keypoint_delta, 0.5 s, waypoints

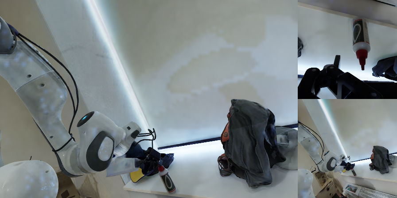R -114 274 721, 29 84 47, -85 0 52, 87. Camera 429, -2 3 100, 90 43 0

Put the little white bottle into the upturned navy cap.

R525575540501500499501500500
